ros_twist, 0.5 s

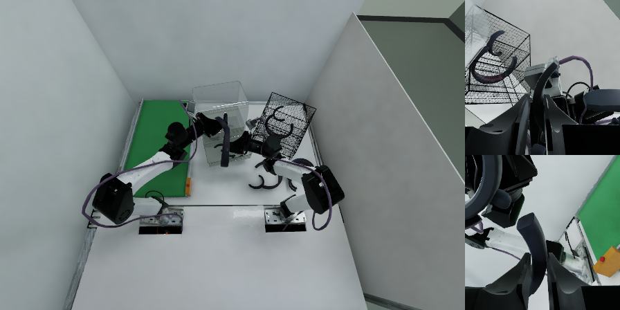R 236 -6 285, 23 97 13, 44 2 -90, 14. L 311 10 359, 59 -79 19, -64 -31 70, 12. Camera -164 1 964, 47 -4 -88, -2 -100 4

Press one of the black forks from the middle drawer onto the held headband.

right_twist: {linear: {x: 0.000, y: 0.000, z: 0.000}, angular: {x: 0.00, y: 0.00, z: 0.00}}
right_gripper: {position: 0.000}
left_twist: {linear: {x: 0.000, y: 0.000, z: 0.000}, angular: {x: 0.00, y: 0.00, z: 0.00}}
left_gripper: {position: 0.000}
